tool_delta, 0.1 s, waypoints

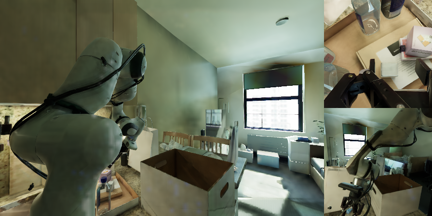R -327 347 837, -58 82 0, 0 1 100, 63. Camera 541, 0 -1 100, 100 1 0

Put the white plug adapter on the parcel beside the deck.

R501505501500500499501
